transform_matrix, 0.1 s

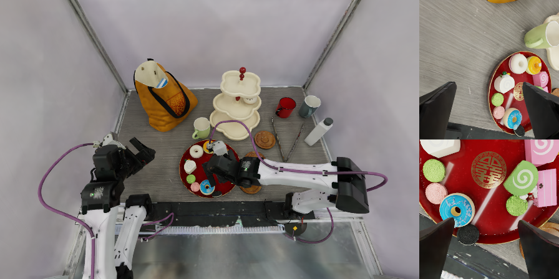R 142 -8 120, 51 34 -79, 50 -87 -5, 81. L 175 289 217, 80 1 -60, 36 -81 47, 86. Camera -116 16 854, 50 2 -87, -1 -100 -2
right matrix: 0.699 0.497 0.514 0.142 0.365 -0.866 0.341 -0.008 0.615 -0.050 -0.787 0.120; gripper: 0.081
left matrix: 0.478 0.360 0.801 0.175 0.592 -0.806 0.010 0.289 0.649 0.469 -0.599 0.217; gripper: 0.086

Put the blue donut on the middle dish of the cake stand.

right matrix: 0.745 0.355 0.565 0.127 0.278 -0.935 0.221 0.014 0.607 -0.007 -0.795 0.113; gripper: 0.086
left matrix: 0.478 0.359 0.802 0.175 0.591 -0.807 0.010 0.289 0.650 0.469 -0.598 0.217
